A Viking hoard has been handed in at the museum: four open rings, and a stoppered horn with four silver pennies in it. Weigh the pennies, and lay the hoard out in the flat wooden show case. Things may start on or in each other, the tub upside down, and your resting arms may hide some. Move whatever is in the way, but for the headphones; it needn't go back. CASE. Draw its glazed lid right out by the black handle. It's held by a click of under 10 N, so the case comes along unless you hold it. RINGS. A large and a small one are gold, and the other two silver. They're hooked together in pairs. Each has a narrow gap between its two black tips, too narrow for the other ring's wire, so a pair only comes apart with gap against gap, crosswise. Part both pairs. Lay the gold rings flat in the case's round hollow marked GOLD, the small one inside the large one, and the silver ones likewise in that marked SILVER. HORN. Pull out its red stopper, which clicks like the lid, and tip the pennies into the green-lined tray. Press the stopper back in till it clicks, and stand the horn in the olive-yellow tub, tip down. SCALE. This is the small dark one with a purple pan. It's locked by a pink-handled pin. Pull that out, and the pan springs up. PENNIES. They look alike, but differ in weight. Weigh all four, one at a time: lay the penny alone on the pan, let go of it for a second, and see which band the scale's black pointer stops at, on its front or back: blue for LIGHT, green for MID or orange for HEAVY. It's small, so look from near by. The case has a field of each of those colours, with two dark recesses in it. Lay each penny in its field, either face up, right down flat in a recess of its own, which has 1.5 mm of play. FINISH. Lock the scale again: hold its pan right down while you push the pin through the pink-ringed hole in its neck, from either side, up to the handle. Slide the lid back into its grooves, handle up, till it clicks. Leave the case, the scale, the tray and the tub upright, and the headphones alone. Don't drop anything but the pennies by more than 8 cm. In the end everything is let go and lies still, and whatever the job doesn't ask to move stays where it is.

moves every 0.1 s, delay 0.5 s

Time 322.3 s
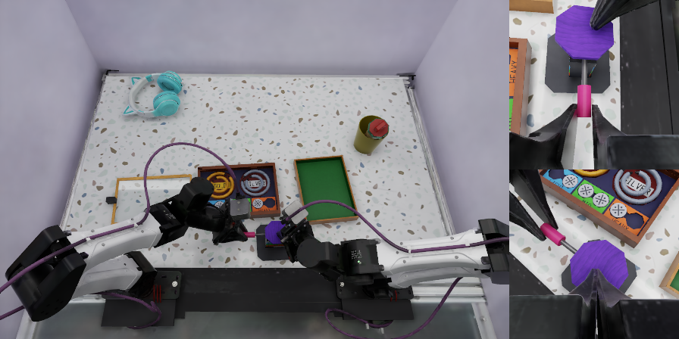C561 R519713326440544567576503565000 L502720324588548496504484401014

hold
hold
hold
L497501501
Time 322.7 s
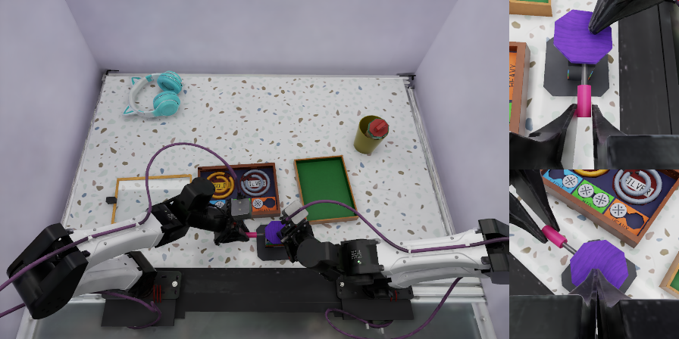C561 R519713326440544567576503565000 L503720324588547496503484401014

L494500501
L493501501500499499490
L492503500
L492505499
L493505497
L495505496
L495504495
L495504495
L495505495
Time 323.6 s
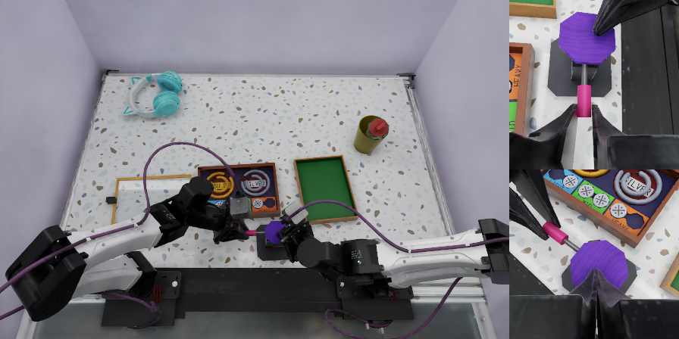C561 R519713326440544567576503565000 L503720325589546498505485401014

L498504495
L502502494
L505500496
L507500497
L505501498
